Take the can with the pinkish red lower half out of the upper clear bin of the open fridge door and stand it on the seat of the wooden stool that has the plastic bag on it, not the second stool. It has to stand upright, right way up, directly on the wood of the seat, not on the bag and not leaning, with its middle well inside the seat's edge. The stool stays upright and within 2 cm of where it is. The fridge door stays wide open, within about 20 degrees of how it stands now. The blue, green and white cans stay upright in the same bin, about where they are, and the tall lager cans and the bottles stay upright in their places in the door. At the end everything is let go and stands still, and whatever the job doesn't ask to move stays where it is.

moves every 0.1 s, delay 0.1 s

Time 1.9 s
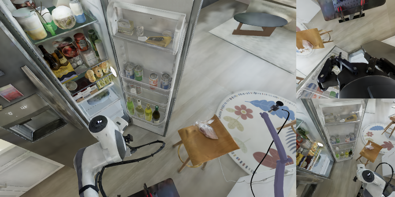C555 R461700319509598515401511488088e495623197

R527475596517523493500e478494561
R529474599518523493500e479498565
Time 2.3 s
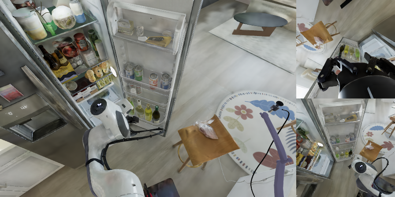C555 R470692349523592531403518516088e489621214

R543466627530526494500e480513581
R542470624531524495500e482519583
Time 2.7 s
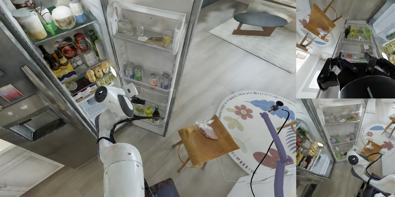C555 R483683382538578550412515545088e485624233

R527481592525514497500e489528565
R522483577522511498500e492527555
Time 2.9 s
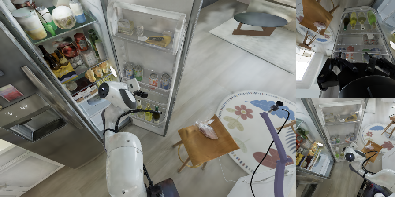C555 R488681396544570556416510553088e483627243

R516485561518508498500e494523544
R511488544513505499500e496518531
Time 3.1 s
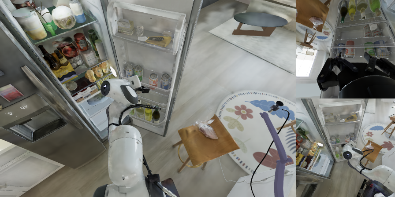C555 R491679406548564560419505559088e482630250

R507489529509503499500e498512520
R504490518506501500500
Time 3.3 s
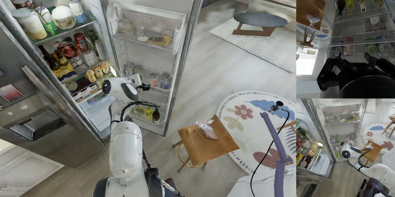C555 R492679411550561562421503561088e481633254

R503490512505501500500
R503491509504500500500
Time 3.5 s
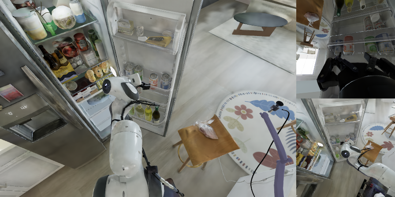C555 R493678413550560563421502561088e481634255

R503493508503500499500
R503494507
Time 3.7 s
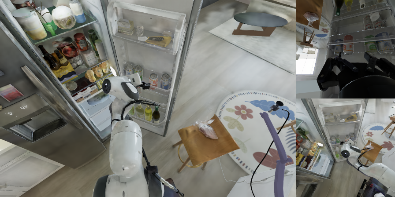C555 R493678413550559563421501561088e481634255

R503496506
R501498505
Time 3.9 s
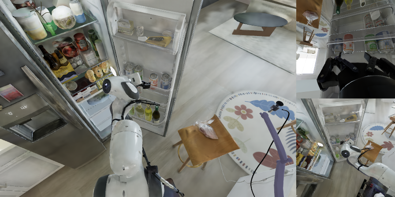C555 R493677414550558564421501561088e481634256

R500499503
hold
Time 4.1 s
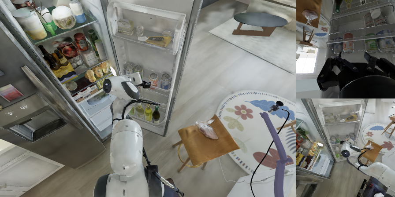C555 R494676415551557565421501561088e481634256

hold
hold
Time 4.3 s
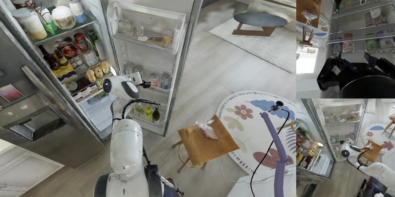C555 R494676415550557565421500561088e481634256

hold
hold
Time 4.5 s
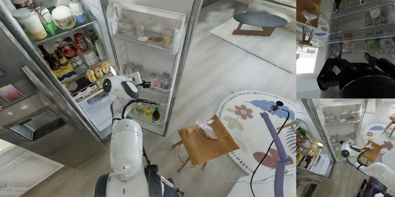C555 R493676415550557565421500561088e481634257

hold
R505504502
R510507505
R518514513500501501495
R524520519500501501495
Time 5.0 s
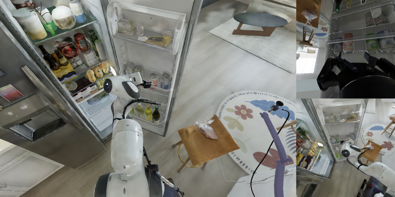C555 R495677416551557564421500562087e482635257

R526524526
R524525528
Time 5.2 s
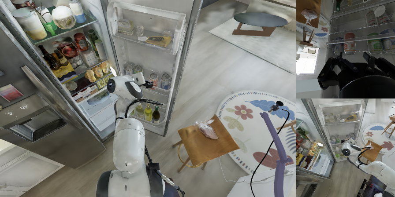C555 R499680418551557564422500562082e483636259

R516519524
R511515522
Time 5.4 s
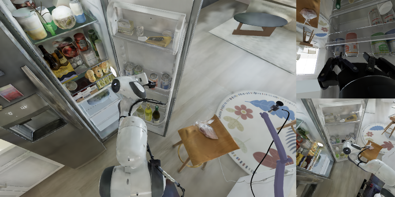C555 R503684421551557564422500563082e483639263

R508511519
R507509517
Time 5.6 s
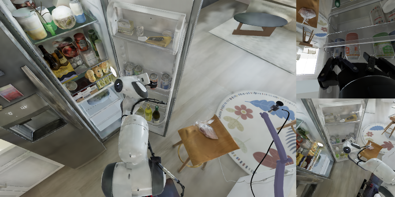C555 R505687424551557564422500563082e484641266

R506508515
R505507513
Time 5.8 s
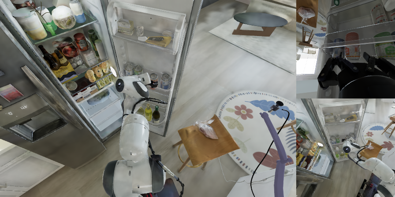C555 R507688426552557564422500563082e484643267

R504506511
R503505510
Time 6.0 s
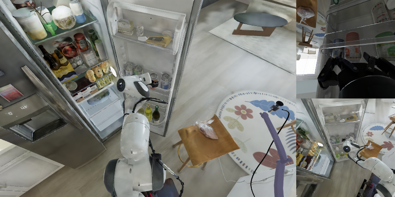C555 R508689427552557564423499563082e485644269

R503505510
R503505510
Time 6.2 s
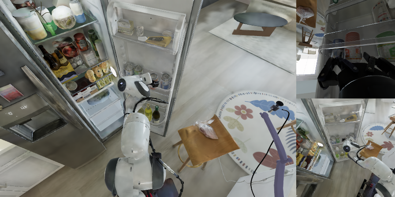C555 R508690429552557564423499563082e485645270

R503505509
R501503507
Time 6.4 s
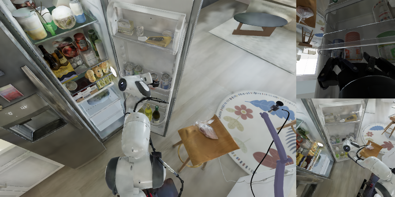C555 R509691430552557564423499564082e485646271

R500502505
R498500503
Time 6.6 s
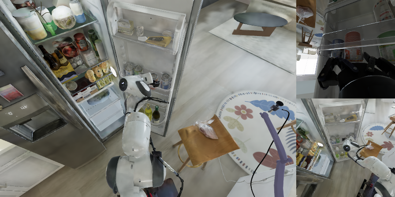C555 R510692430552557564423499564082e485647272

R498499502
R498499502498498500500
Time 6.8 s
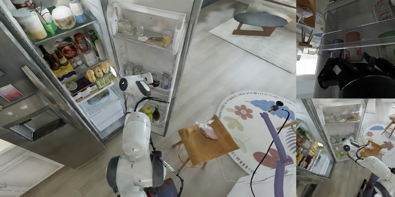C555 R510692431552557564423499564082e485647272

R498500501498498500500
R498500501
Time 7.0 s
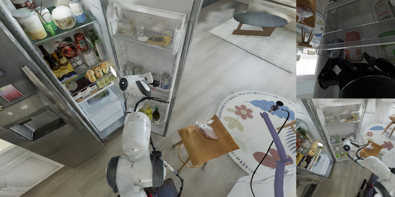C555 R510692431551557564422499563082e485647272

hold
hold
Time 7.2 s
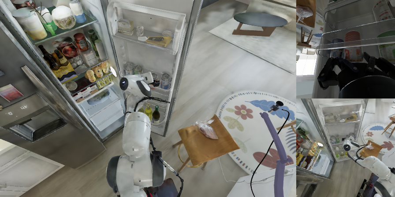C555 R510692431551558564422499562082e485647272

hold
hold
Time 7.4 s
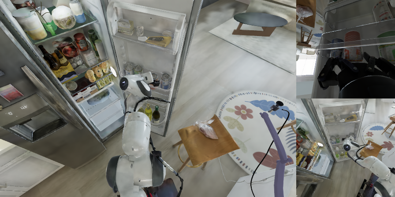C555 R509692431551558564422500562082e485647272

hold
R501500500500500500460
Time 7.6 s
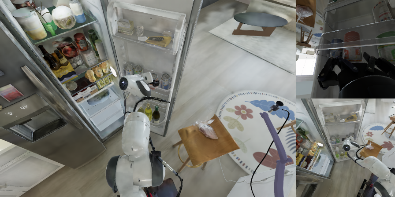C555 R509692431551558564422500562082e485647272

R501500500500500500460
R501500500500500500460
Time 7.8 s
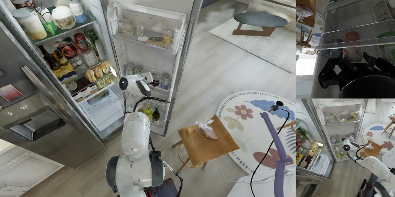C555 R509692431551558564422500562075e485647272

R500500500500500500460
R500500500500500500460
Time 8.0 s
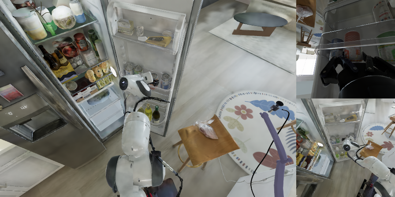C555 R509692431551558564422500562067e485647272

R500500500500500500460
R500500500500500500460
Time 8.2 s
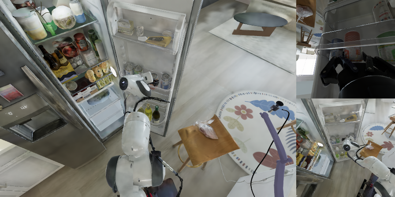C555 R509692431551558564422500562067e485647272

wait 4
R500492499
R500484499
R500466499
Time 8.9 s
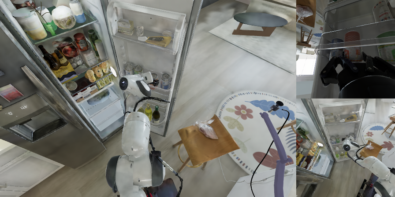C555 R509692431551558564422500562067e485647272

R500449498
R501433497
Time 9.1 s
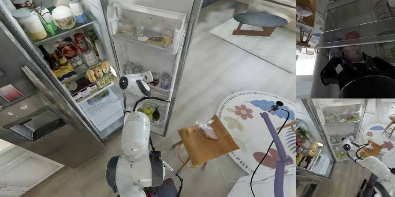C555 R509689432550558564421500561067e485647272

R501424494
R496430480
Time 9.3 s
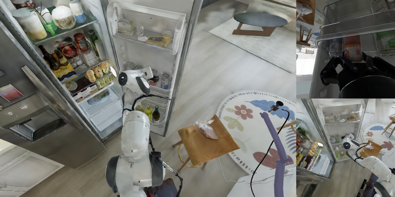C555 R509681432550558565421500561067e485647272

R490439467
R487459455
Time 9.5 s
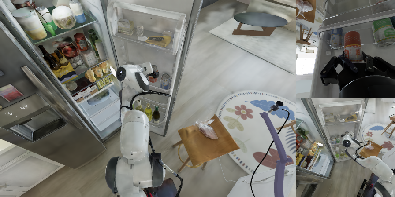C555 R508671431550557565421499561067e484646271

R485476445
R487489442
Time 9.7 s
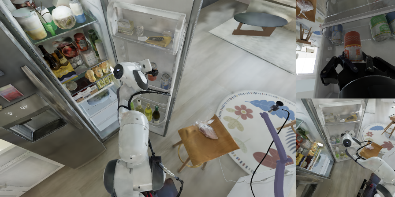C555 R506665428550557566421498561067e484642267

R496494436498503499490
R505495433499504499490
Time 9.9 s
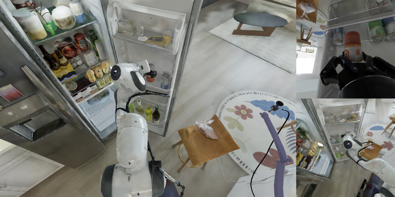C555 R503664422549558565420499560067e484638262

R510495434500505500490
R521494437501505500490
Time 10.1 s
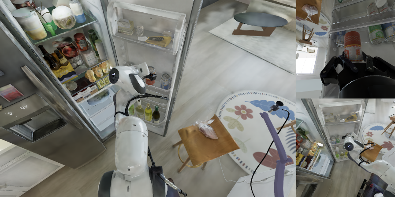C555 R503664416550558564421500561067e484634256

R529494440501505499490
R531494446502505499490
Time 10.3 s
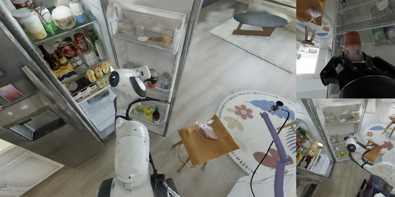C555 R506664409551559563422501563067e485631251

R535494451502504499490
R537494455503504500490
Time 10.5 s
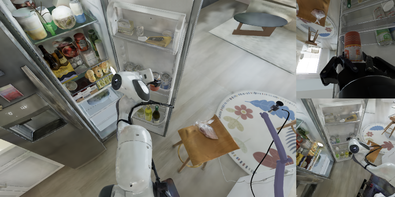C555 R511663403553559561424502565067e487628246

R537494460503504500490
R538494461503504500490
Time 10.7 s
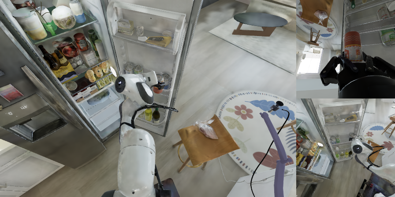C555 R517663399554560560425502566067e488627242

R539493462503503499490
R536493464503503499490
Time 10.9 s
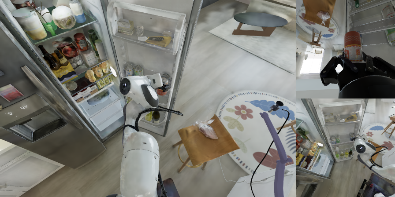C555 R523664395555560558427502568067e489626238

R536493463503502499490
R537492462503502499490
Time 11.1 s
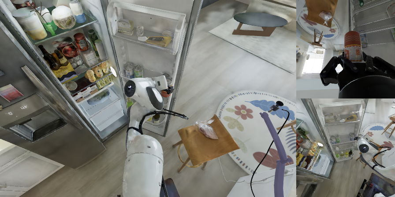C555 R529664391556560557428501569067e490625236

R534492463503502498490
R532492465502501498490
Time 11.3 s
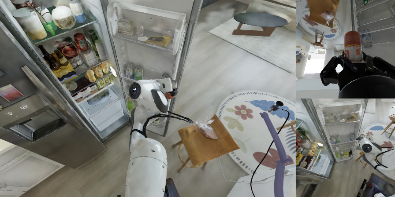C555 R535664388557559557429500571067e491624233

R526493469
R521493472501500498490
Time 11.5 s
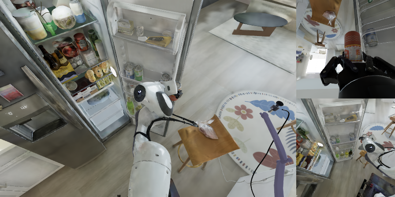C555 R540663384558559556430500572067e492623230

R516493476
R512493479
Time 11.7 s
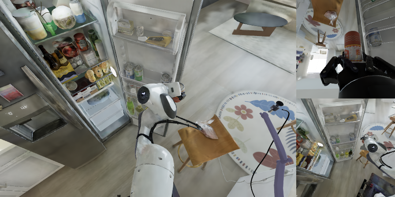C555 R544663382559559555431500572067e493623229

R508493482
R507493484
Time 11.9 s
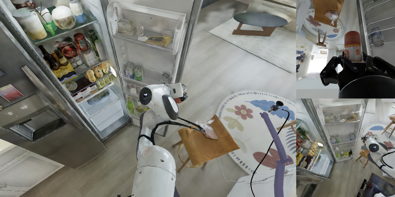C555 R546663380559559555431501573067e493623228

R506493484
R507493484
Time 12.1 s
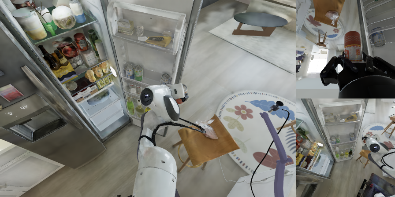C555 R547663379559559555431501573067e493623227

R507492484502499498490
R508492484
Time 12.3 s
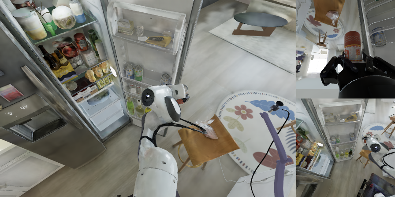C555 R548663378559559555431501573067e493623226

R506492485
R503492486
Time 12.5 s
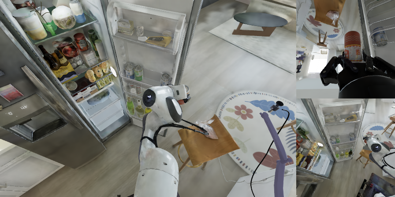C555 R550663378559559555432500573067e494623226

R501493488
R499493489
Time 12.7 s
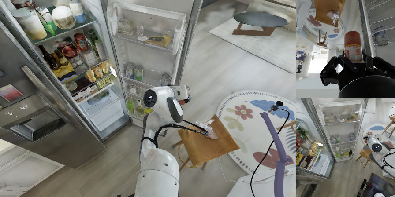C555 R550663377559559555432500573067e494623226

R499493489
R499492489
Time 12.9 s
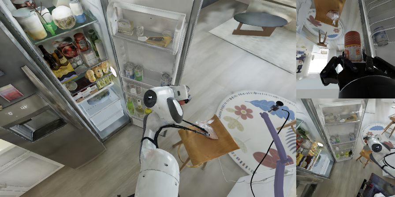C555 R550663377559559555432500573067e494623225

R500493490
R499495492
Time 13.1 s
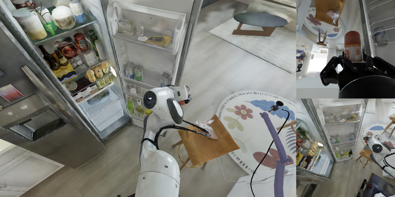C555 R550662376559558556431501572067e494622224

R499498495
hold
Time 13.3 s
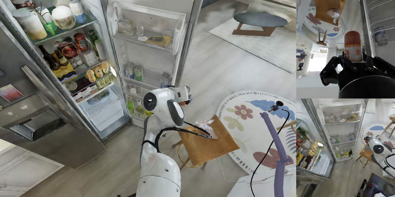C555 R550661374559557556430501572067e494622222

R499502502
R500502503
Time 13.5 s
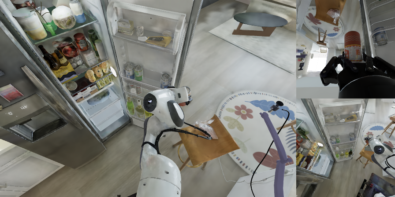C555 R550661374559557557430501572067e494622221

R500501504
R501500504
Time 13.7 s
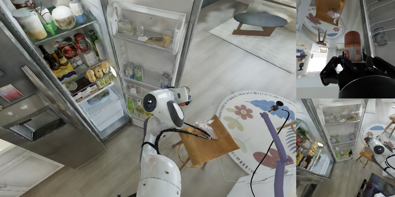C555 R550661374559557557430501572067e494622221

R501500503
R501500503
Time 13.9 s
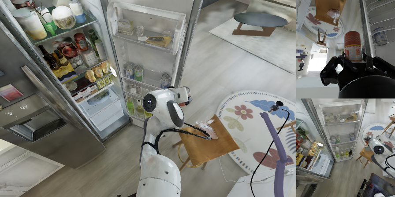C555 R550661374559557557430501572067e494622221

R501500503
R503502505500501500490e500501507
